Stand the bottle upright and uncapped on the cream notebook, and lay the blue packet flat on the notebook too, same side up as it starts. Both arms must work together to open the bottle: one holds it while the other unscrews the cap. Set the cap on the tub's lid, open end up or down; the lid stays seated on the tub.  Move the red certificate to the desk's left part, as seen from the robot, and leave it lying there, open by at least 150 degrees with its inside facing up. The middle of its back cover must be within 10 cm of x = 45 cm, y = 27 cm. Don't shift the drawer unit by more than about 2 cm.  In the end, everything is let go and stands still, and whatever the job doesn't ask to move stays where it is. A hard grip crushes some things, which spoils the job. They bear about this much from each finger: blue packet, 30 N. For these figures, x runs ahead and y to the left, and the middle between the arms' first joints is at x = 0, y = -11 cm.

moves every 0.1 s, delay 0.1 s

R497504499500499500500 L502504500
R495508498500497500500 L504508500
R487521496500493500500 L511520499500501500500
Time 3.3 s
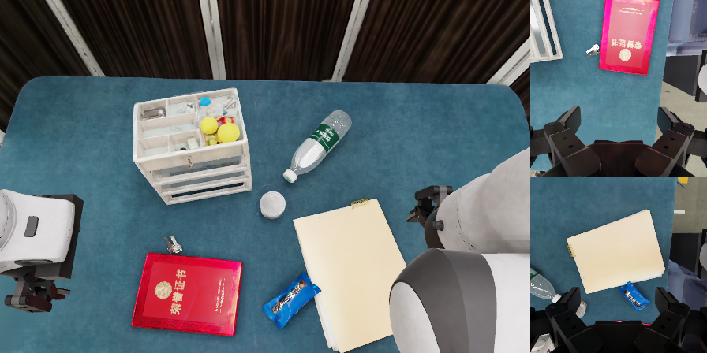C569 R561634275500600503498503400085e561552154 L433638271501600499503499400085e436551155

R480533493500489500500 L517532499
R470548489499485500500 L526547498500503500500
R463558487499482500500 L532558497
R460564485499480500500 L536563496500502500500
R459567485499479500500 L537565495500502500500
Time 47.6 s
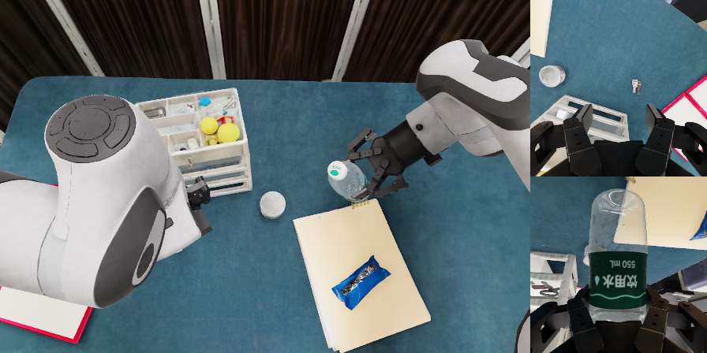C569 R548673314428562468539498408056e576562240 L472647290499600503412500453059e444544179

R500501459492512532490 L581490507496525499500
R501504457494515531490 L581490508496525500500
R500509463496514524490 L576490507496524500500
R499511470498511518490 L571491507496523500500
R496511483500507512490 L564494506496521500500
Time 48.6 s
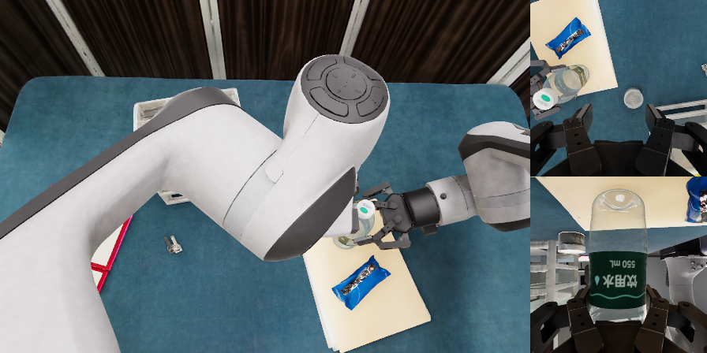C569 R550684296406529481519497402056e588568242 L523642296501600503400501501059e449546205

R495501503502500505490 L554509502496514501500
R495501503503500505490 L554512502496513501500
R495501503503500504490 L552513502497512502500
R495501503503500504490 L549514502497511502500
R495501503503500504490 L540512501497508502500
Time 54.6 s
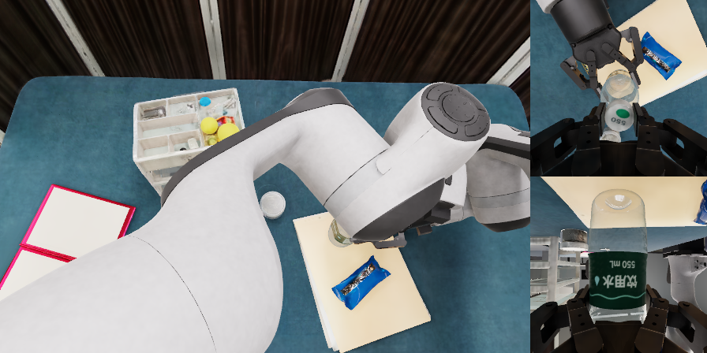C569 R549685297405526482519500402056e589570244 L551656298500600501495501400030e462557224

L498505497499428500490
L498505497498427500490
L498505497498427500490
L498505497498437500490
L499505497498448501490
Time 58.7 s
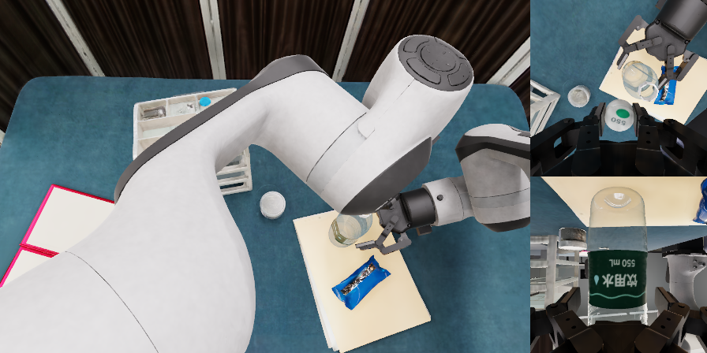C569 R549684297405525481519500402085e589570244 L540648303498600499563500422030e460554221

R534499508 L458511511502544503490
R546496511 L462516510502541503490
R554494513 L466520510503538502490
R557491514 L470525510504535502490
R557489514 L473528509504532501490
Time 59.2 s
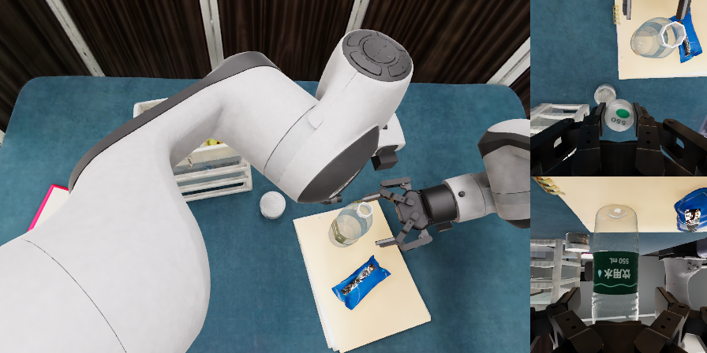C569 R561683298406528481520501402085e592571243 L526652308495600499516500401030e456553221

R556486515 L476532507503528501490
R555483516 L478535507503526501490
R540487513 L481543507503523501490
R524493510 L485550508503521501490
R511499506 L487557509503520501490
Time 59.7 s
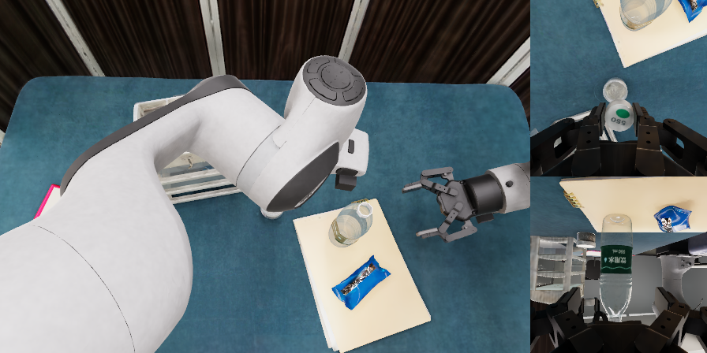C569 R579677302405527483519502402085e598575243 L518663311494600502483501402030e454553223

R504501504497500501500 L488562510502520501490
R502502503497500501500 L488561510502519500490
R502500503 L489558510502518500490
R503500503 L491546509502514500490
R502499503 L493534508502511500490
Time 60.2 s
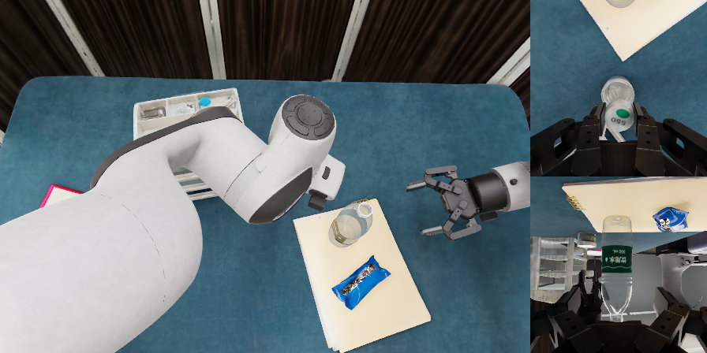C569 R580678303405526482519500402085e599576243 L512685313493600503460500408030e455558231

R502499502 L497519506503507500490
L499510505503504500490
L500504505503503499490
L500503504503502499490
L500503504503502499490
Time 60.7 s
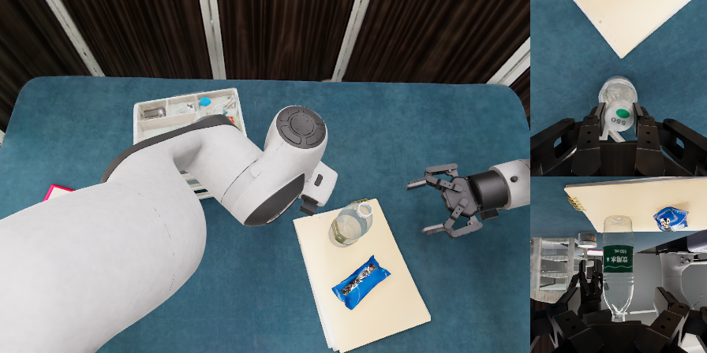C569 R581677304405526482519500402085e600577244 L512689313493600503456500410030e456560234

L499503503503502500490
L499504502
L498504501
L499503500
hold
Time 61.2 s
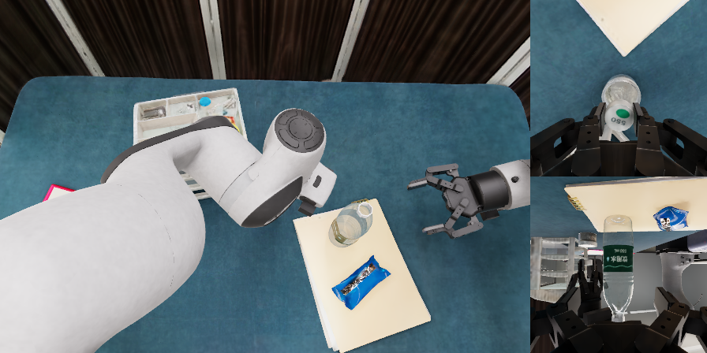C569 R581677304405526482519500402085e600577243 L511690314494600506454502411030e456560234

hold
hold
hold
hold
hold
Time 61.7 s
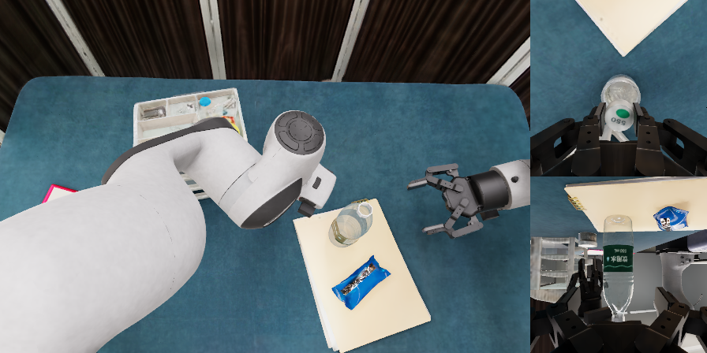C569 R581677304405526482519500402085e600577243 L511690314493600506454502411030e456560234

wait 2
L500505500
L500511500
L500519499
L500526499
L500525499
L501522499
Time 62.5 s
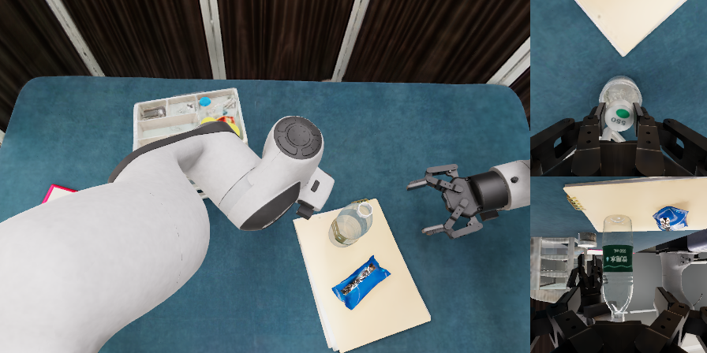C569 R581677303405526482519499402085e600577243 L511696314493600506453502412030e457562236

L501516499
L501512500
L501507501
L501504501
L501503502
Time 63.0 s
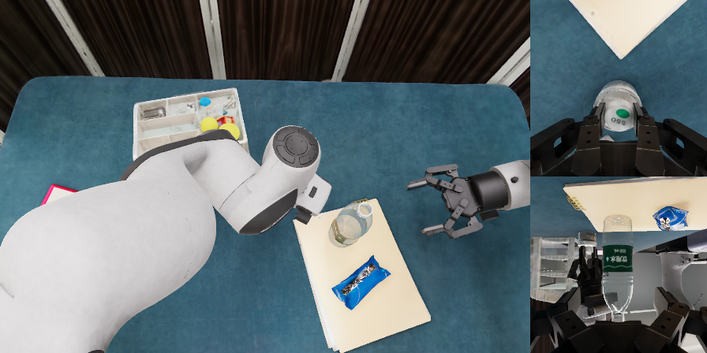C569 R581677303405526482519499402085e600577243 L511700314493600506453502412030e458565238

L501503502
L501503502500498499525
L501503502500498499525
L501503502500499499525
L501503500500499500518
L501501500499499500509
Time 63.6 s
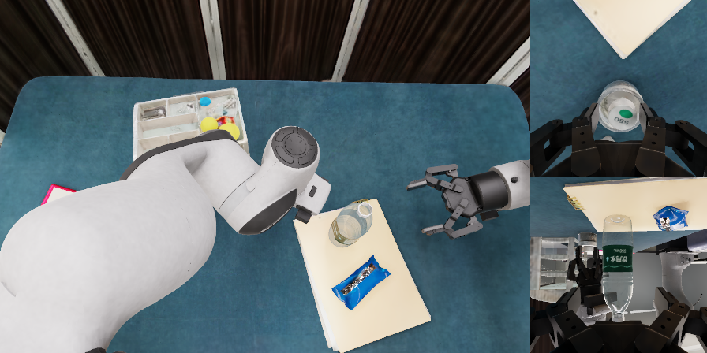C569 R581677303405526482519499402085e600577243 L511701314494600506454503411050e458565239

hold
hold
hold
hold
hold
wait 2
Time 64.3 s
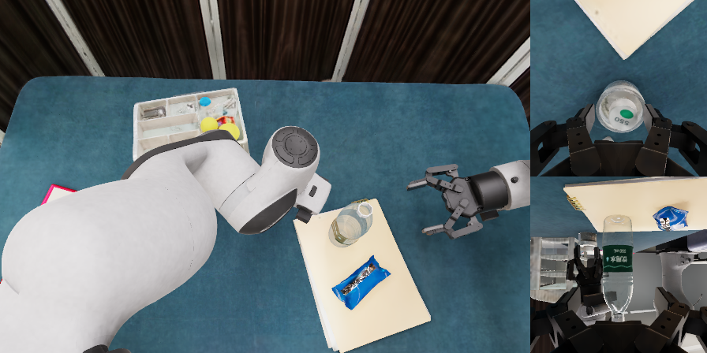C569 R581677303405526482519499402085e600577243 L511701314494600506455503411055e458565239

hold
hold
L500496498
L500492498
L501482498
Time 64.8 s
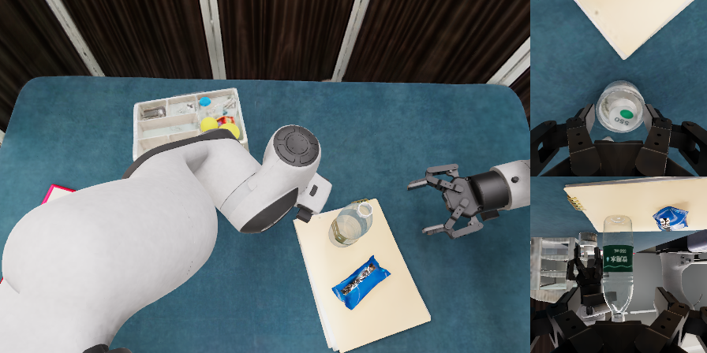C569 R581677303405526482519500402085e600577243 L511701314494600506455502411055e458565239

L501473497
L501457496
L500444495
L499435493
L498431492
